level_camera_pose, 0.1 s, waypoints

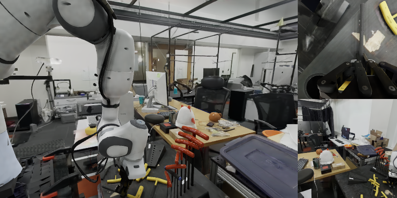R -116 531 528, -22 97 8, 38 1 93, 8. Camera 551, 0 20 98, 100 1 0
R471633382478597508538501593008

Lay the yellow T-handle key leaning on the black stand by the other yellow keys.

R471633383478597509538500592000
